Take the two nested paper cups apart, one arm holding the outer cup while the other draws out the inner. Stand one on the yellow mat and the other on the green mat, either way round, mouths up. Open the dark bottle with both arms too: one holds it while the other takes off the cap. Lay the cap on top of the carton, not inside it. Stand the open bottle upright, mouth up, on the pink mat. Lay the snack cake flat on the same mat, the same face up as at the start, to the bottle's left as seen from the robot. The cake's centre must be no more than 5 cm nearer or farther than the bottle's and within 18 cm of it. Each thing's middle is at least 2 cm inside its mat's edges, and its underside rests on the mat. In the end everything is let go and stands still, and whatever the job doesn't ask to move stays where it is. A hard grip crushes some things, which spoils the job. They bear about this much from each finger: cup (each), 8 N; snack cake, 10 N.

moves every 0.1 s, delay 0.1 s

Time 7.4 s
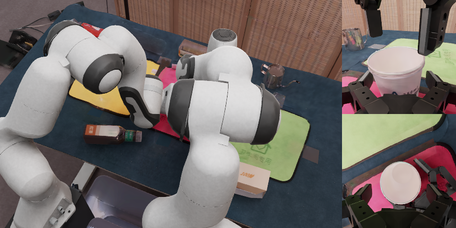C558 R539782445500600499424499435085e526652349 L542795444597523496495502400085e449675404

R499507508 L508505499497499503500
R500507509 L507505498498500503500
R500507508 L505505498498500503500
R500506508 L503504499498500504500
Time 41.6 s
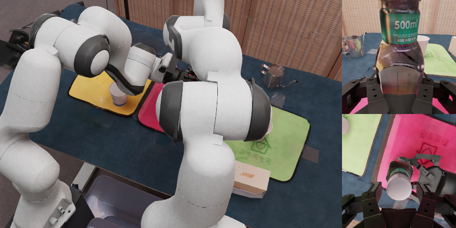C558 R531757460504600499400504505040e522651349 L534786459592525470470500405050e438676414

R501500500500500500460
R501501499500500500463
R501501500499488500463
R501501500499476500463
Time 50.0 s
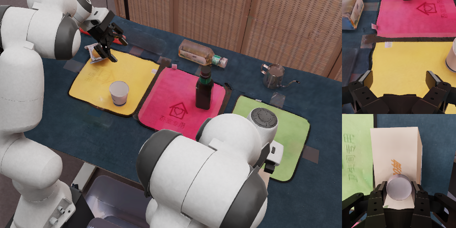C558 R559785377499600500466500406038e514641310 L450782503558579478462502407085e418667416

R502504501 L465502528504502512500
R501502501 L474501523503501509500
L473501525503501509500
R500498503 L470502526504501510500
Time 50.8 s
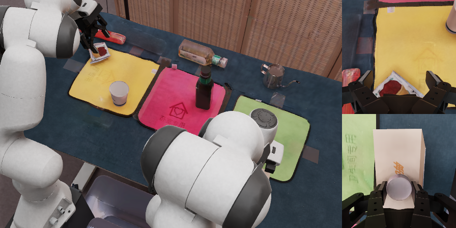C558 R560786378500600500468500405038e515641311 L430783514542589483460502408085e416670420

L464502529504502512500
L473501524503501509500
L473506525504501510500
L473511525504501511500
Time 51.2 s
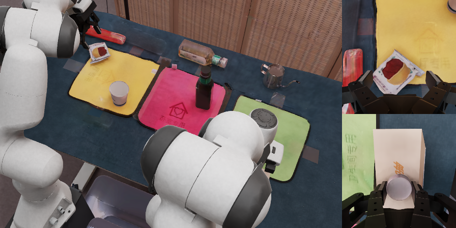C558 R560786378500600500468500405038e515641311 L420784520534593486459501409085e416673422

L472514525504501511500
L478512521503501509500
L483513518503501508500
L487514516503501507500
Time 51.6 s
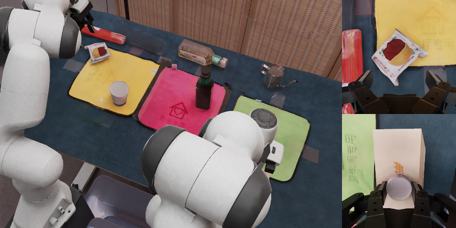C558 R560786378500600500467500406038e515641311 L412788525525596489458501409085e416677425

L490513514502501507500
L492512513502501506500
L493509512502501506500
L494507511502501505500
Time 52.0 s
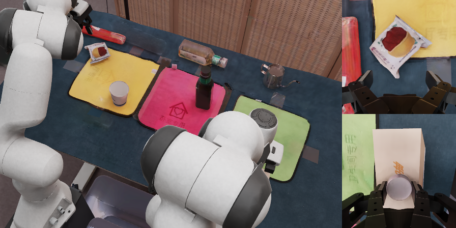C558 R560786378500600500467500406038e515641311 L410792527521597490457500410085e416679426

L494506511502501505500
L495505510502501505500
L495506510502501505500
L496504509501500504500
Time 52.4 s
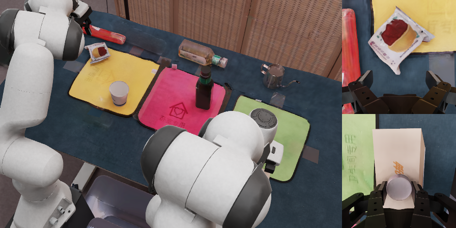C558 R560787377500600500467500406038e515641311 L408795528518598491457500410085e416681427

L498502508501500503500
L499500508
L500498507
L500498507
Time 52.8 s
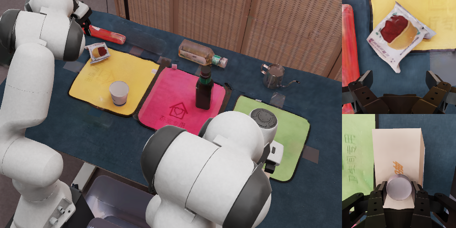C558 R560787377500600500467500406038e515641311 L407795528518598492457500410085e417681428

L500498507
L500499506
L501500504
L501501502
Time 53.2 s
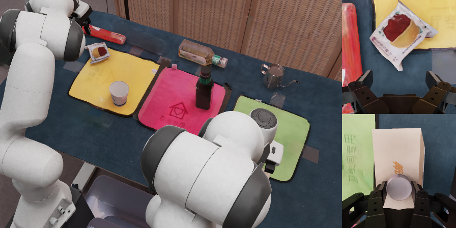C558 R560787377500600500467500406038e515641311 L407795530516598492457500410085e417682428

hold
hold
hold
hold
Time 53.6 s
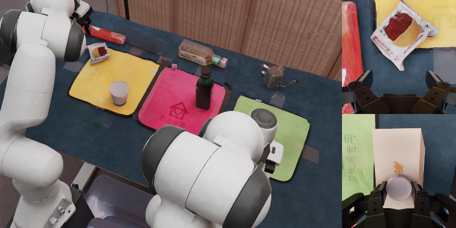C558 R560787377500600500467500406038e515641311 L408795530516598492457500410085e417682428

hold
hold
hold
hold
R500500500500500500528 L502507497500500500475
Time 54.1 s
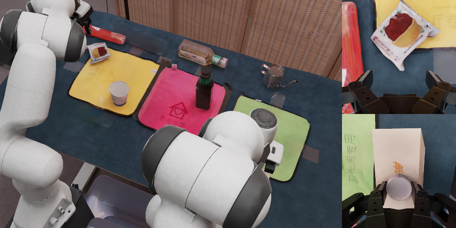C558 R560787377500600500467500406038e515641311 L408795530516598492457500410085e417682428

R500500500500500500528 L504514496500501500475
R500500500500500500528 L506521495500501500477
R500500500500500500520 L508525493500501499491
R500485500500500500508 L512521491
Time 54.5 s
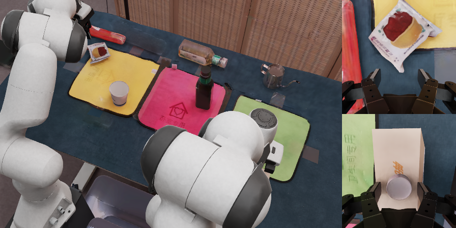C558 R560787377500600500467500406066e515641310 L408799529514599492456499410060e418684429

R500470500 L516514490
R501463501 L516507491
R501452501 L518502490
R500447499502500498500 L519500488
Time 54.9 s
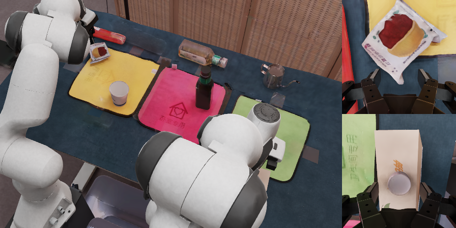C558 R560778378498600498467497406065e510642304 L412804527513599491455498411060e420685429

R500453498502500498500 L518498488
R499452498502500498500 L523497484501499497500
R499452497 L527496481501499497500
R499458498 L526495480500499496500
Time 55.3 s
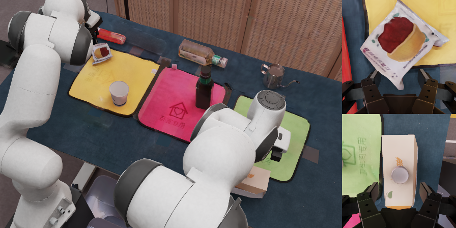C558 R560766378499600498467498406065e504644294 L416805526512599492455498411060e422684427

R499470498 L531494476500499496500
R499483498 L533494474500499496500
R499493498 L536494472501498497500
R499498498 L539494470500498497500
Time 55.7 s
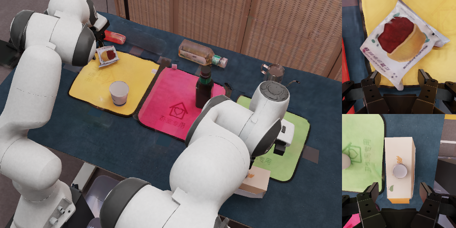C558 R560759378500600499467499406065e500646289 L424805521513599492455498411060e425681425

R499499498 L539494469500499497500
R499499498 L539493469500499496500
R499499498 L537493469500499497500
R499499498 L536493469500499497500
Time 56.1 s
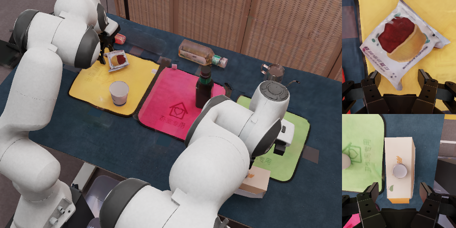C558 R560759378500600499467499406065e500646289 L437805514513599492455499411060e430677420

R499499498 L536493469500499497500
R499499498 L536494470500499497500
L536494470500499497500
L536494470500499497500
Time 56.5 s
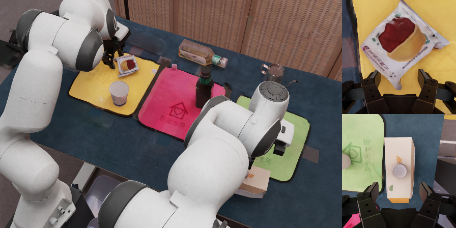C558 R560759378500600499467499406065e499646288 L447805508513599492455499411060e433674416

L535494470
L535494469
L535493469
L535493470
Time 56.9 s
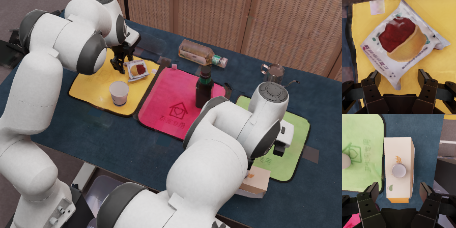C558 R560759377500600500467500406065e499647287 L457805502514599492455499411060e436672413

L535493470
L534494470
L533494470
L533494470
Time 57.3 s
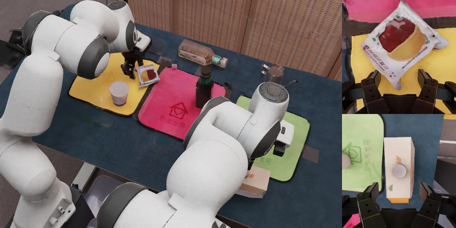C558 R560759377500600500467500406065e499647287 L468805495514599492455499411060e439671409

L533494471
L533494471
L533494471
L532494471
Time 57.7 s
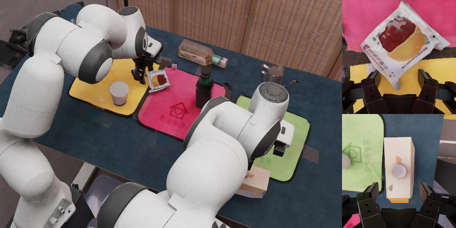C558 R560759377500600500467500406065e499647287 L479805489514599492455500411060e441670406

L532494471
L532493471
L527493474
L522493478
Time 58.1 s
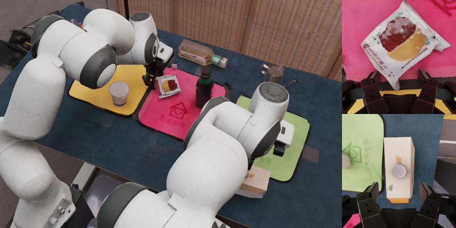C558 R560759377500600500467500406065e499647287 L490805482515599492456500410060e444670403

L511494484
L503494489
L493491496
L485488500
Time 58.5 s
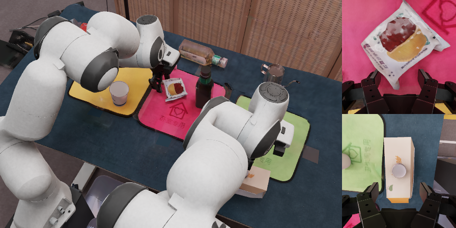C558 R560759377500600500467500406065e499647287 L493805480515599492455500410060e445669401

L485474501
L486460500
L489454496
L492447492
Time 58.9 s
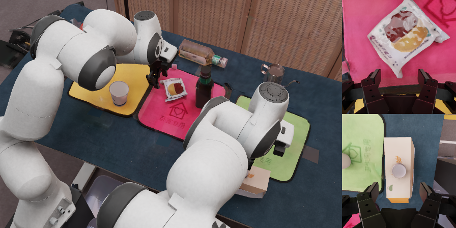C558 R560759377500600500467500406065e499647287 L491798483514599494456501410060e443666400

L493448489
L493452488
L494466487
L494472487
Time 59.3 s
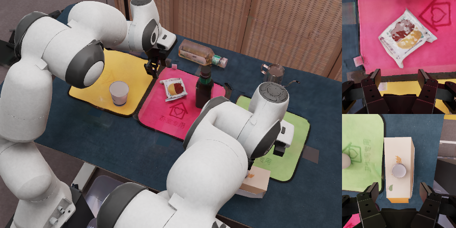C558 R560759377500600500467500406065e499647287 L490784484516599494456502410060e437660397

L495477487
L495479488
L496479489
L496481489
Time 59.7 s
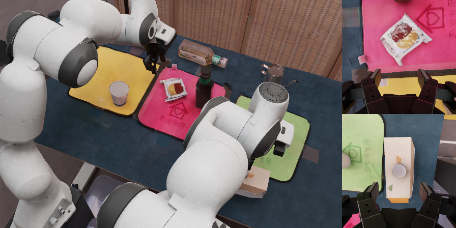C558 R560759377500600500467500406065e499646287 L490778483515599494456501410060e435658394

L496482489
L496484490
L496485490
L496485490
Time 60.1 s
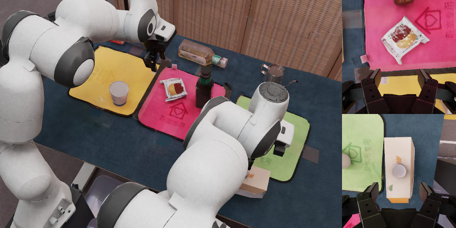C558 R560759377500600500467500406065e499646288 L489775483516599494456501410060e433656393

L497487490
L497489490
L497492490
L497493490
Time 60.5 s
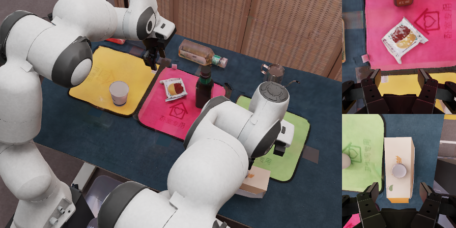C558 R560759377500600499467499406065e499646288 L489773483516599494456501410060e432656393

L497494490
L497494490
L497495492
L497496494
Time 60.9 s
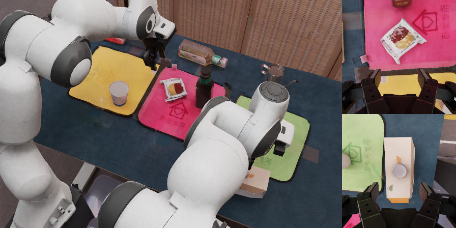C558 R560759377500600499467499406065e499646288 L489772482515599493456500410060e432655392

L498498496
L499500498
hold
hold
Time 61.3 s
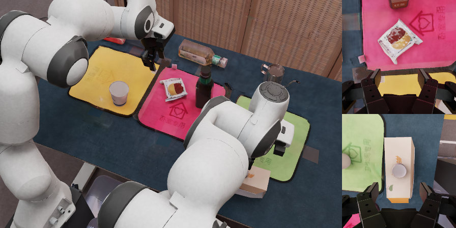C558 R560759377500600499467499406065e499646288 L488772480516598492456500410060e431654391

hold
L501501502
L501501502
L501501502
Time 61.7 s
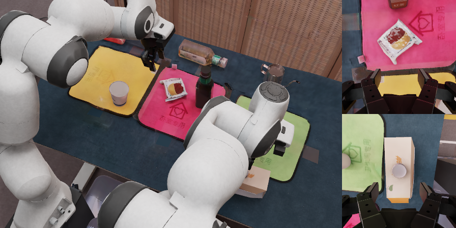C558 R560759377500600499467499406065e499646288 L488772480516598492456500410060e431654391

L501501502
L501501502
L501501502
L501501502
